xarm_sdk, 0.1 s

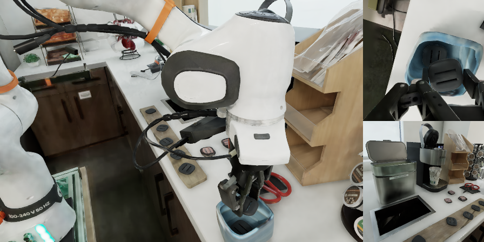R 426 -303 100, 0 0 -100, 97 26 0, 46. Camera 206 -551 478, 32 81 -49, 91 -42 -9
arm.set_servo_cartesian([425.7, -303.2, 100.4, -179.9, -0.3, 105.1])
arm.set_gripper_position(469)

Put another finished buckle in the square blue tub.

arm.set_servo_cartesian([425.2, -302.8, 84.6, -179.8, -0.2, 104.9])
arm.set_gripper_position(60)
